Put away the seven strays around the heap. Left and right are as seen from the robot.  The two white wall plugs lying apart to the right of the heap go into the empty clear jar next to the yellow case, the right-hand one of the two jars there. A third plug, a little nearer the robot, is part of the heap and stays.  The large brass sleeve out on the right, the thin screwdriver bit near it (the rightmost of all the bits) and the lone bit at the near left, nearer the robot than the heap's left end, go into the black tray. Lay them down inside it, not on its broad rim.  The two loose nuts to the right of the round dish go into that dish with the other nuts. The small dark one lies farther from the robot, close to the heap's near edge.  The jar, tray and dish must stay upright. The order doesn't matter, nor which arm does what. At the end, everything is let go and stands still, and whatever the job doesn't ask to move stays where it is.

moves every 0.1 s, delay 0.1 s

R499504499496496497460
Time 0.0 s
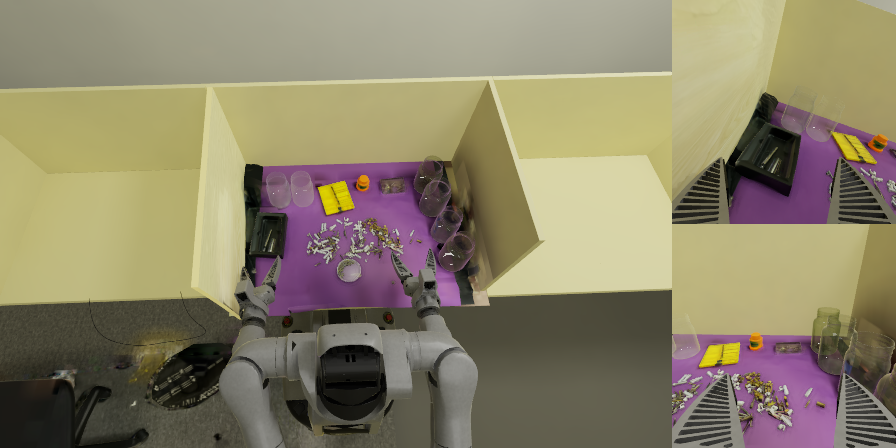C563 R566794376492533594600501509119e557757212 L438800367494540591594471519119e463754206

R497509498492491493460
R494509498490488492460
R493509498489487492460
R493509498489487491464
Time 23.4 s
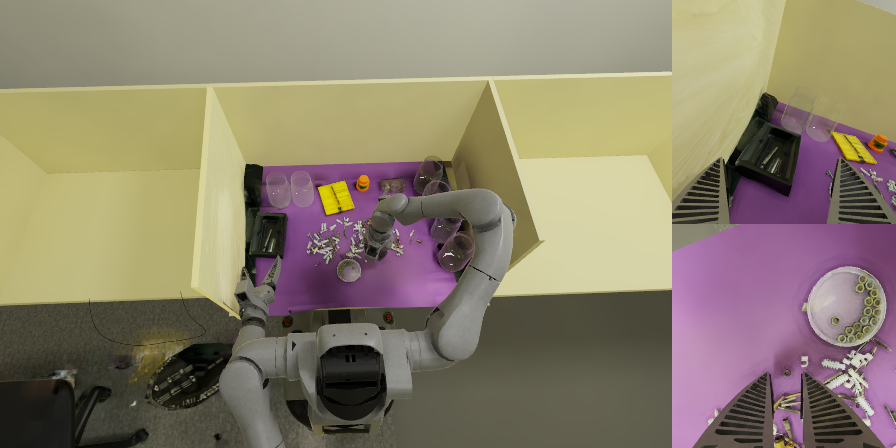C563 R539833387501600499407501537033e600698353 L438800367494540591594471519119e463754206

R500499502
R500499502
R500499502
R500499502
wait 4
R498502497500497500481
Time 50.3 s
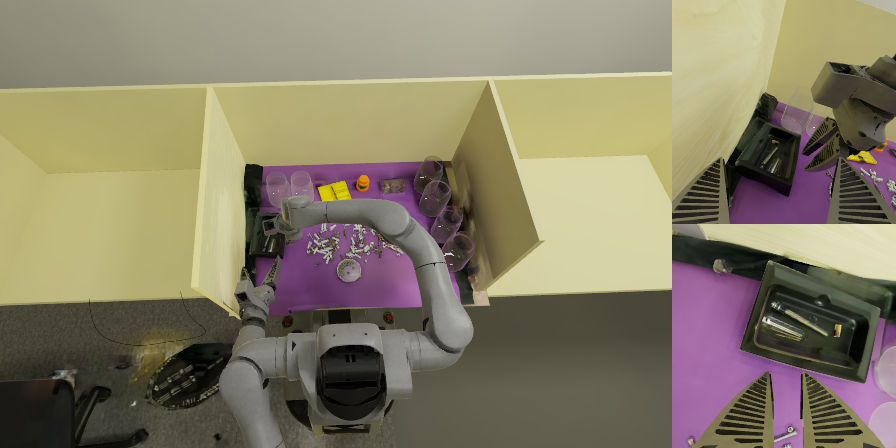C563 R457825400482597514474482595033e544723360 L438800367494540591594471519119e463754206

R525499481496491494500
R525500481497492494500
R524500481497491494500
R525501480496491494500
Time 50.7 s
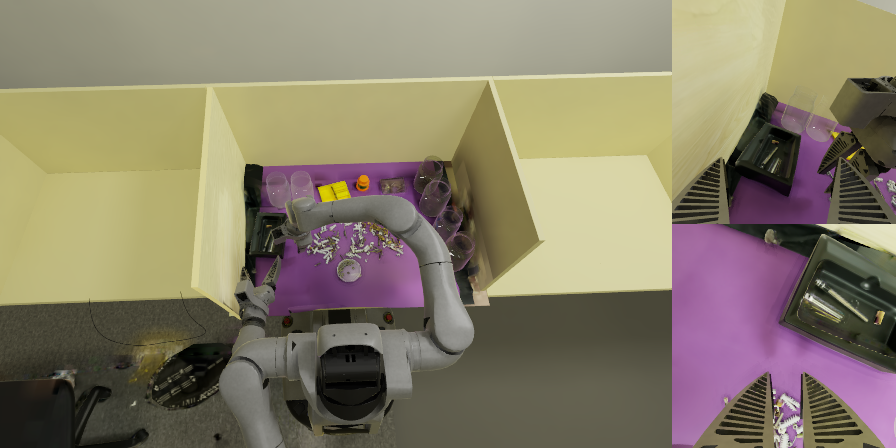C563 R468826392490599506461490591033e549718362 L438800367494540591594471519119e463754206

R524500481496492495500e512493502
R514499489498495497500e508498501
R511502490499497498500
R512504488498496498500
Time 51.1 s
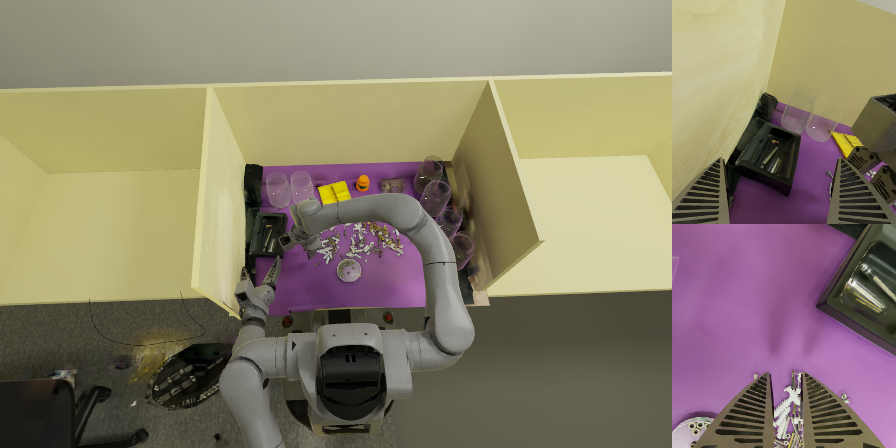C563 R477827386497600501452497588033e552715363 L438800367494540591594471519119e463754206

R514505489498496497500
R509502493499497498500
R506503495
R506505496
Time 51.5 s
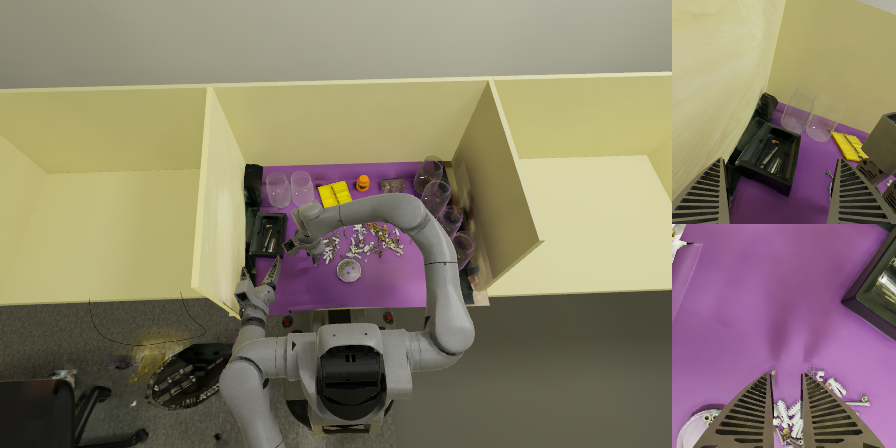C563 R481829382500600499448501585033e554715363 L438800367494540591594471519119e463754206

R505505497
R505505497
R505505498
R505505498
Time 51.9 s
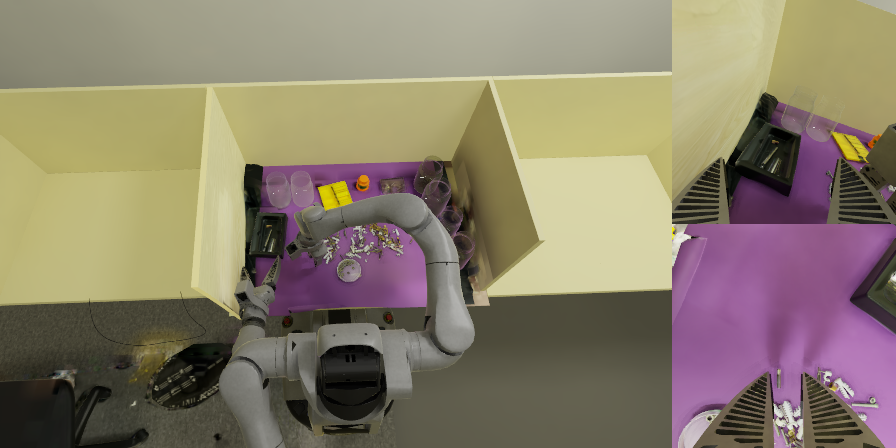C563 R483831380500600499447500585033e556715363 L438800367494540591594471519119e463754206

R505504497
R505504497
R503503498
R502501499
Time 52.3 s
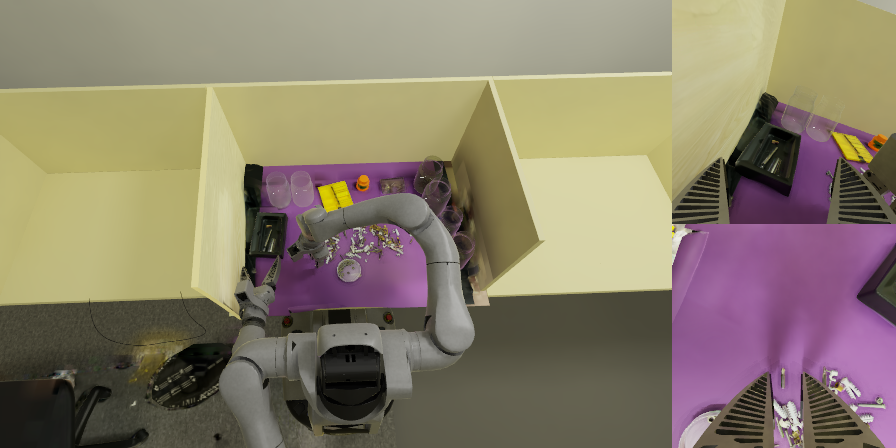C563 R484832380500600499447500585033e557716364 L438800367494540591594471519119e463754206

hold
hold
hold
hold
hold
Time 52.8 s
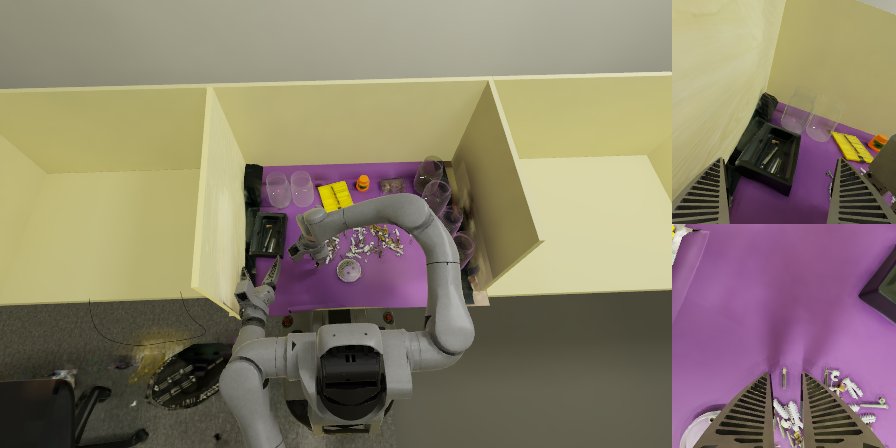C563 R484832379500600499447500585033e557716364 L438800367494540591594471519119e463754206

hold
hold
R501504500500500500482
R502506500500500500482
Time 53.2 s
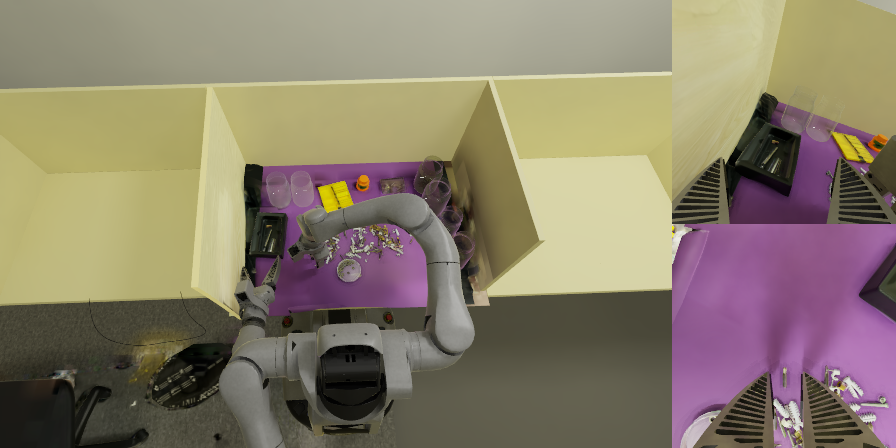C563 R484833379500600499447500585027e557716364 L438800367494540591594471519119e463754206

R502507500500500500494
R501505500
R500506500
R500506501
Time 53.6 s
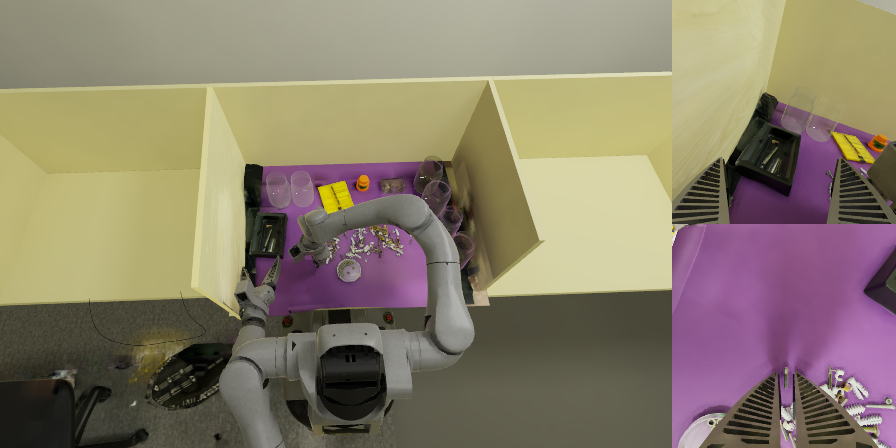C563 R485835379500600499448501585015e557717364 L438800367494540591594471519119e463754206

R500505501
R499503502
R498503501
R498503501500499500495
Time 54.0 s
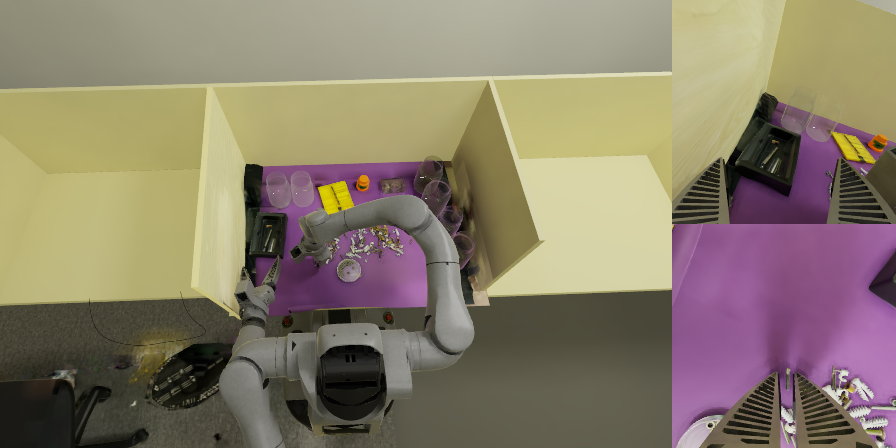C563 R486836379500600499448501585015e557718364 L438800367494540591594471519119e463754206

R498503501500499500495
R499502501
hold
hold
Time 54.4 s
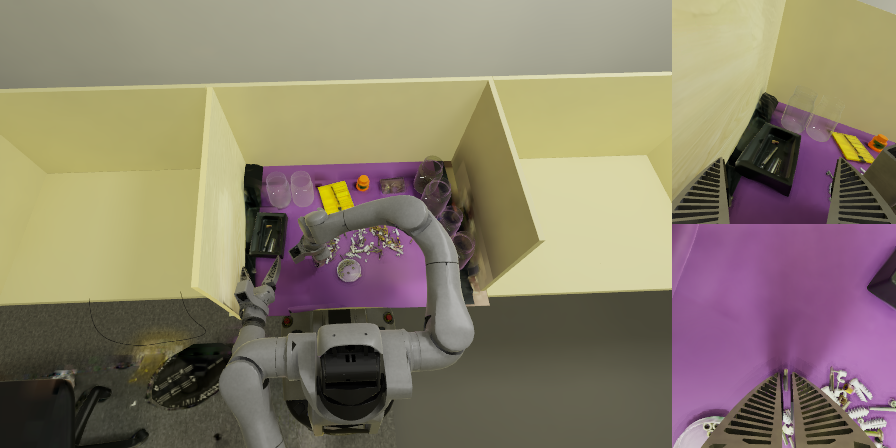C563 R485837380500600499448501585010e557719364 L438800367494540591594471519119e463754206

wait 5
R499501499500499500490
R499501499500499500490
R499501499
hold
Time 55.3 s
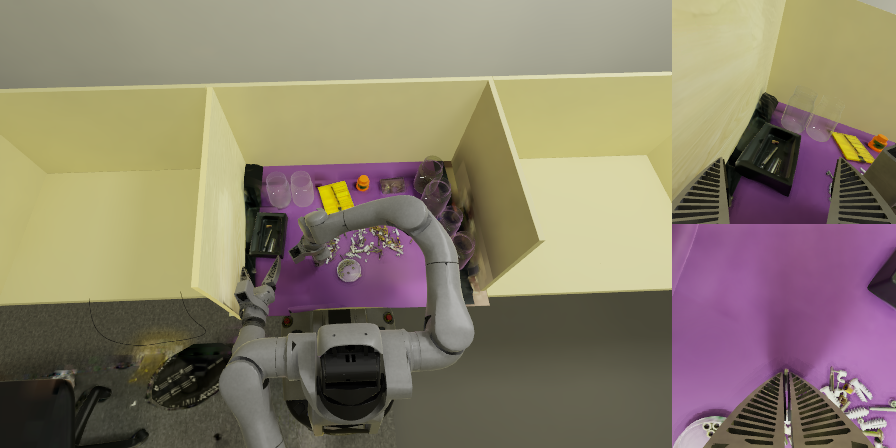C563 R485837380500600499448501585004e557718363 L438800367494540591594471519119e463754206

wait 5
R498487500
R496473501
R485470510502498502497
R478476517505497504497
R471485520506496505497
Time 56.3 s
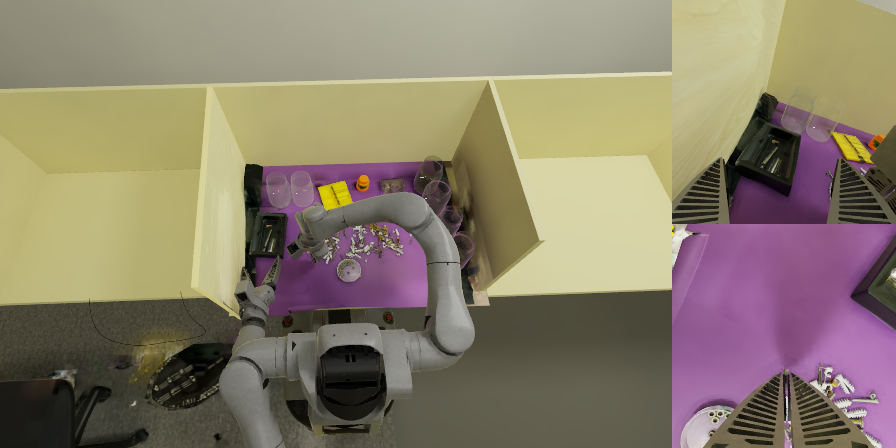C563 R483829381499600501447499585004e556714363 L438800367494540591594471519119e463754206

R468491522506495505497
R467494521506495505497
R467495520506496505497
R467496520505496504497e486513498
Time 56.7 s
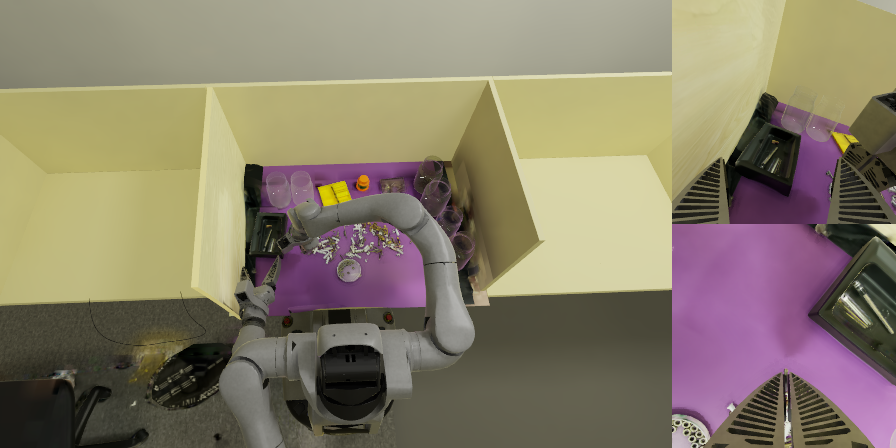C563 R471826390493599509442489581004e552714363 L438800367494540591594471519119e463754206

R466496520505495504497e486514497
R468498516505496505497
R467497516505496505497
R467496518505495505497
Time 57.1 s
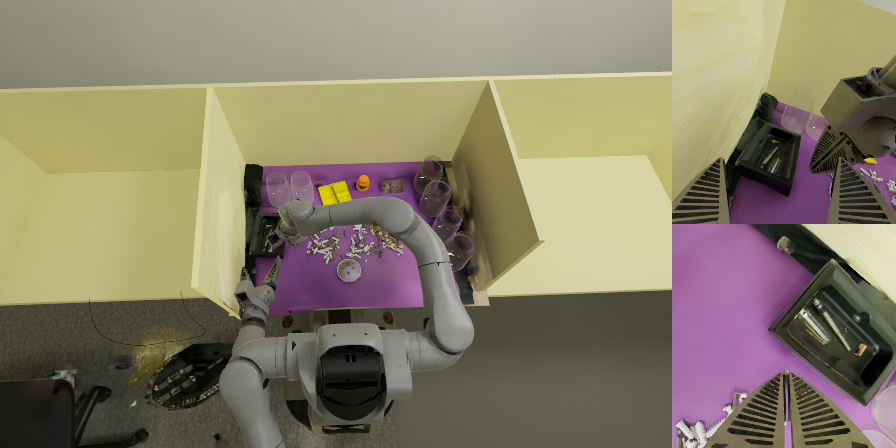C563 R459824398486598516439479576004e546719361 L438800367494540591594471519119e463754206

R467495519505495505497
R468497519506496504497
R468499519506496504497
R480500510503497503497e491516496
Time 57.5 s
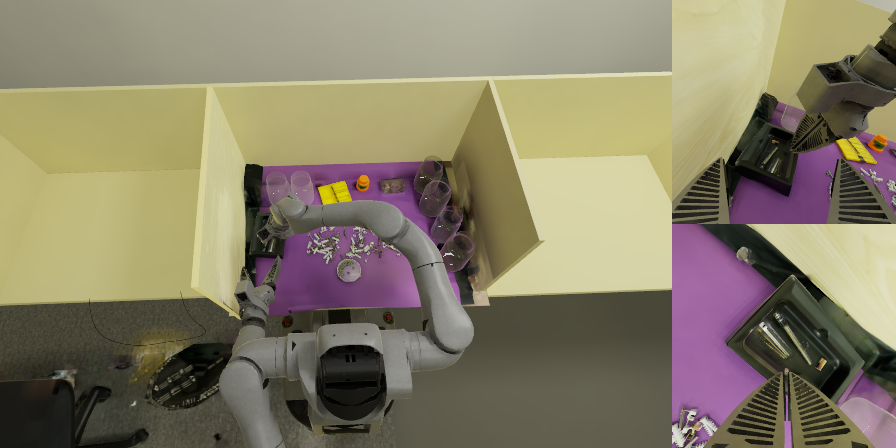C563 R446823406479595522437469571004e541722359 L438800367494540591594471519119e463754206

R486507507501498502497e492519495
R487513507500499501497
R486513507501498501497
R490509503
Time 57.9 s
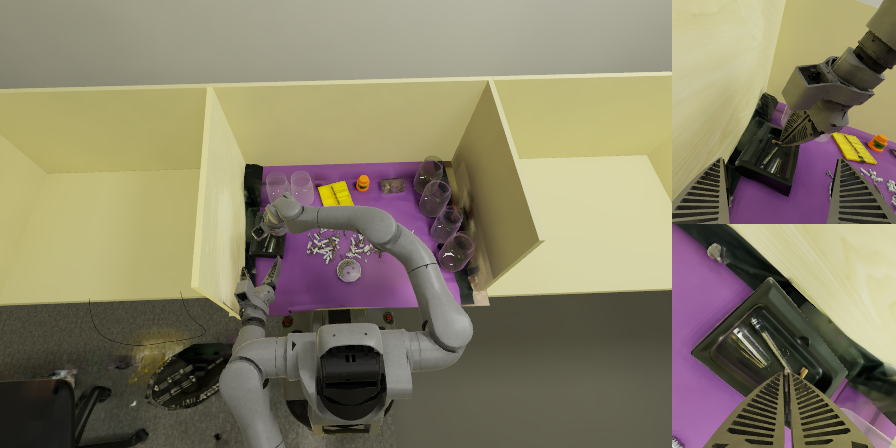C563 R440826411475594524436465568004e536728357 L438800367494540591594471519119e463754206

R494509502
R495509503
R496508502e495515494
R496507500e496515495
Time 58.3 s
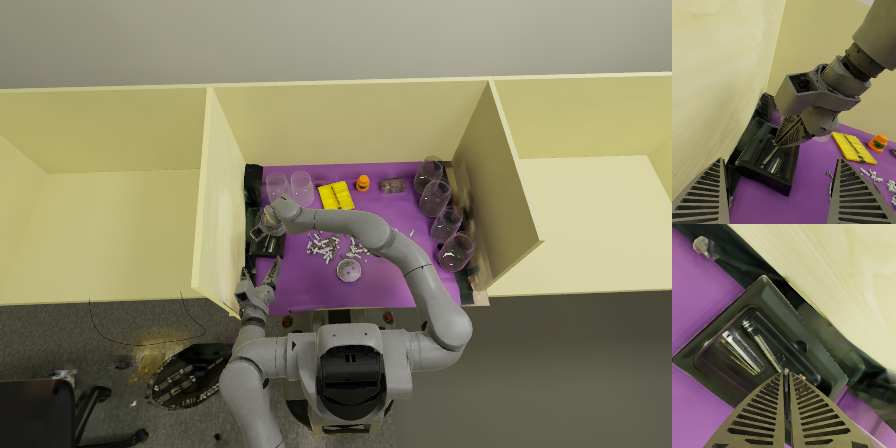C563 R437829412475593525435464568004e533732355 L438800367494540591594471519119e463754206

R497508498
R497506499
R496504500
R496505500
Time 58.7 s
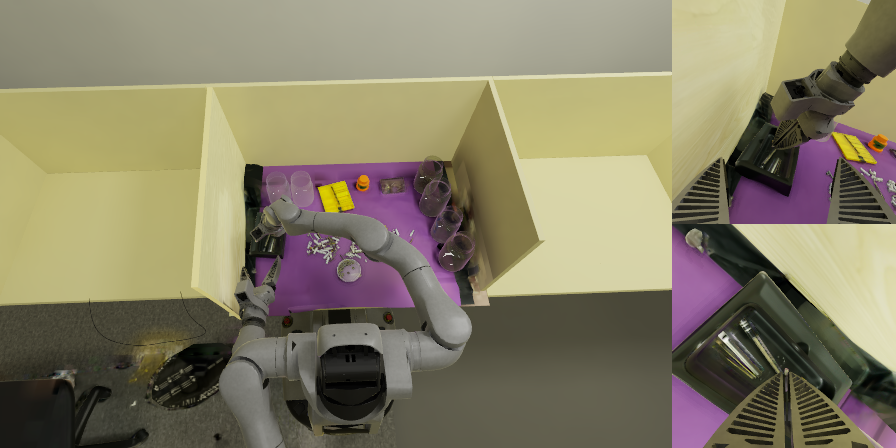C563 R437832413475594525436465568004e532736353 L438800367494540591594471519119e463754206

R498503500
R499502499
Re500505499
hold
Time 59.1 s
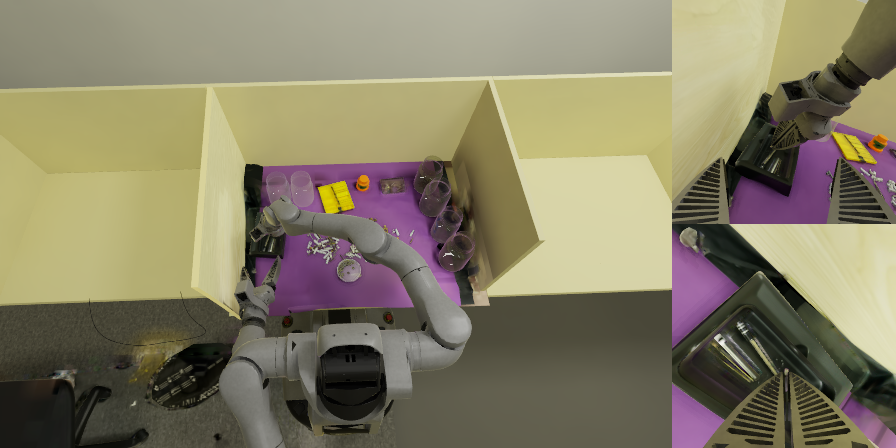C563 R436833413475593525435465568004e531738352 L438800367494540591594471519119e463754206

hold
hold
hold
R500499500500500500515
R500499500500500500515
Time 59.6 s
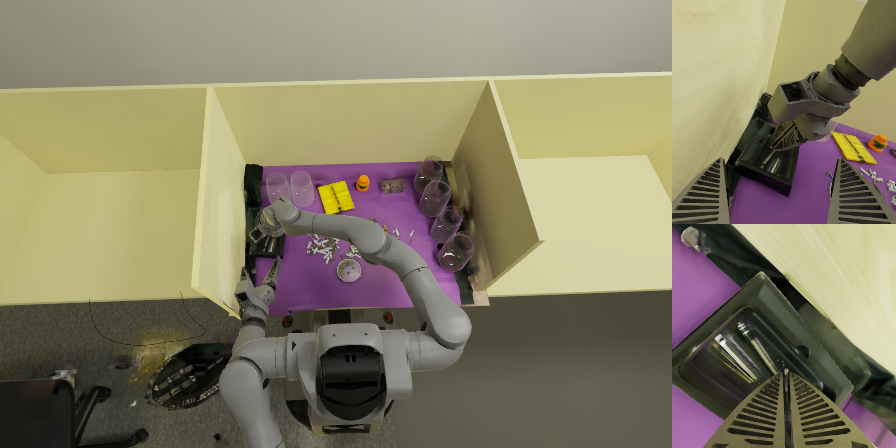C563 R436833413475594525435465567005e531739352 L438800367494540591594471519119e463754206

R500499500500500500512
hold
hold
hold
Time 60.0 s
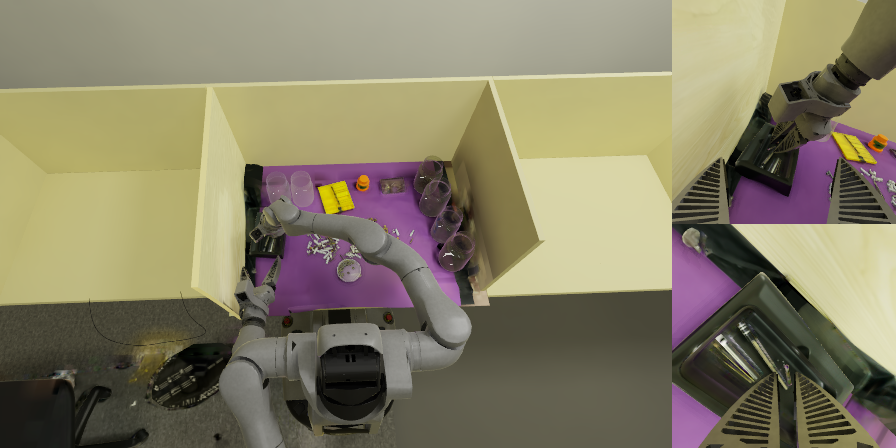C563 R436833413475594524435465567017e531738352 L438800367494540591594471519119e463754206

hold
R504487496
R507473492
R518471494500500500516
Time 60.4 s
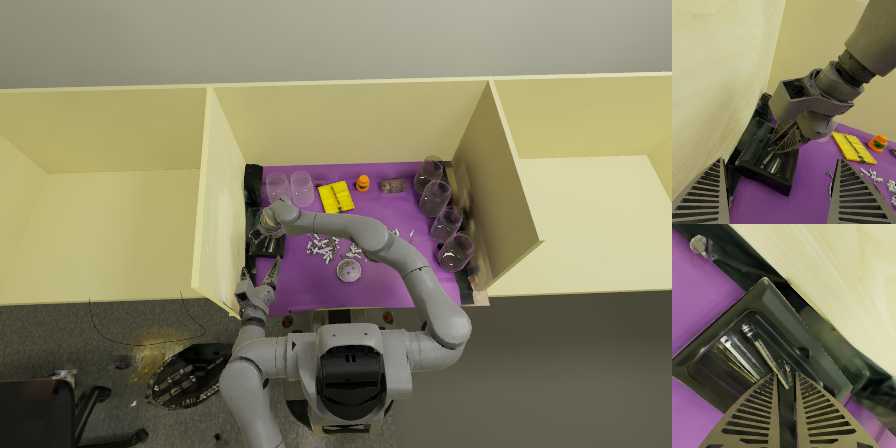C563 R436830411475594524435465567017e533736354 L438800367494540591594471519119e463754206

R528476495499500499516
R534487499499500498509
R536495500499499498500e533495510
R538500499498499498500e534499508
